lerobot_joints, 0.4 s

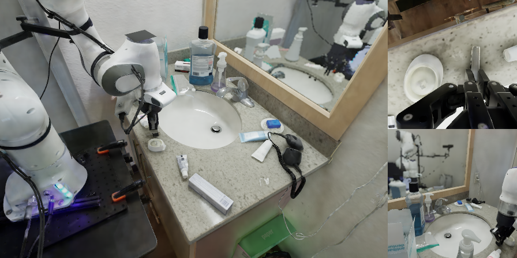R joints 17 -4 -13 -169 -6 165 29, 330 34 15, 1 0 -100, 35 94 1, 11. Camera 164 -511 570, 38 61 -69, 87 -50 3
{"j1.pos": 17.4, "j2.pos": -4.3, "j3.pos": -13.2, "j4.pos": -168.8, "j5.pos": -5.6, "j6.pos": 165.0, "j7.pos": 29.0, "grip.pos": 12}

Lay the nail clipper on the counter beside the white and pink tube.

{"j1.pos": 17.4, "j2.pos": -4.3, "j3.pos": -13.5, "j4.pos": -168.8, "j5.pos": -5.6, "j6.pos": 165.0, "j7.pos": 28.9, "grip.pos": 38}
